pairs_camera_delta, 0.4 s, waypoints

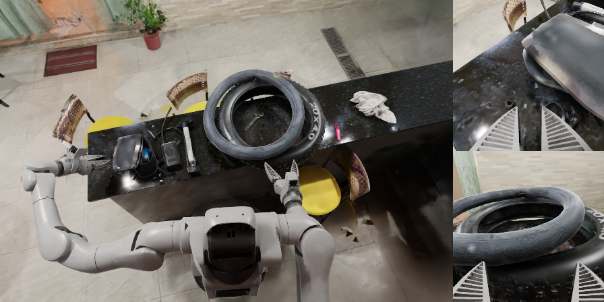R 243 57 1188, -7 -64 77, 100 -7 3, 118. L -593 43 1265, 32 -9 94, 83 50 -24, 30. Camera 1231, -1 -46 -89

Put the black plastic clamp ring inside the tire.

L: position x=+11 y=+25 z=+14 rotation rx=-3.3 ry=+1.1 rz=+3.5 grip=-1
